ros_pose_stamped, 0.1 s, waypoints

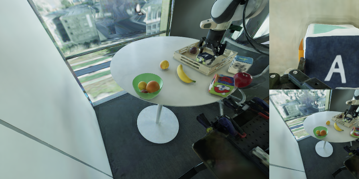R 520 -106 73, -2 1 -100, -100 3 2, 88. Camera 153 539 448, 65 -26 -71, -44 -90 -8
pose: {position: {x: 0.5197, y: -0.1059, z: 0.0735}, orientation: {x: 0.695, y: -0.719, z: -0.011, w: 0.005}}
gripper: {position: 0.0882}

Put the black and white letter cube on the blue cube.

pose: {position: {x: 0.5263, y: -0.1089, z: 0.0588}, orientation: {x: 0.690, y: -0.724, z: 0.000, w: 0.000}}
